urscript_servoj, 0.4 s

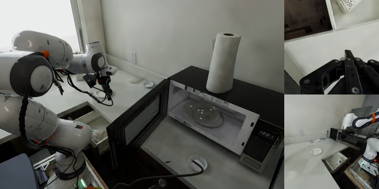R joints 36 -33 -3 -151 -11 122 49, 334 183 189, 11 -9 -99, 19 98 -7, 0. Camera -76 -587 751, 56 64 -53, 75 -66 0
servoj([0.6318, -0.5702, -0.0567, -2.6386, -0.1955, 2.1288, 0.8580])
rq_move(255)

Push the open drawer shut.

servoj([1.0259, -0.4397, -0.0664, -2.7994, -0.2813, 2.4144, 1.1962])
rq_move(254)
